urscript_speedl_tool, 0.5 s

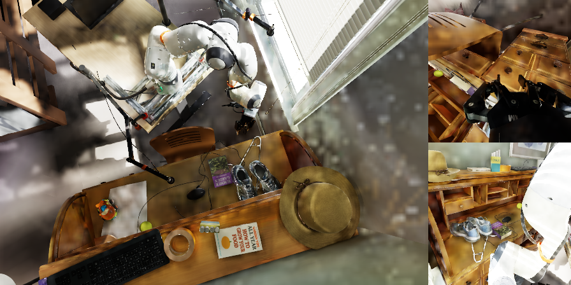R 168 1518 346, -25 72 -64, 83 50 25, 55. Camera 1642, 0 98 18, 100 0 0

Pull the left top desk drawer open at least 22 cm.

speedl(in_tool([-0.006, 0.005, 0.120, 0.00, 0.00, 0.00]), a=5)
rq_move(97)
